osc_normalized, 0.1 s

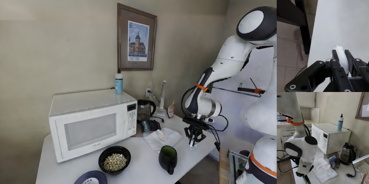R 275 -169 83, 0 22 -97, 99 -16 -3, 19. Camera 210 545 606, 57 -77 -29, -80 -60 4

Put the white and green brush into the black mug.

[0.046, 0.079, 0.132, 0.178, -0.002, 0.065, 1.00]
